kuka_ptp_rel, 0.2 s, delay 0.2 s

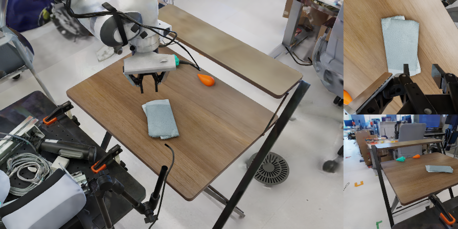R joints -14 11 6 -132 -5 145 -60, 527 -74 158, 2 -2 -100, -82 58 -3, 40. Camera 39 -724 930, 45 50 -74, 74 -67 -1

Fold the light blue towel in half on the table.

PTP_REL {A1 -0.02, A2 0.07, A3 -0.02, A4 -0.06, A5 0.39, A6 0.07, A7 0.01}
GRIP(40.1)
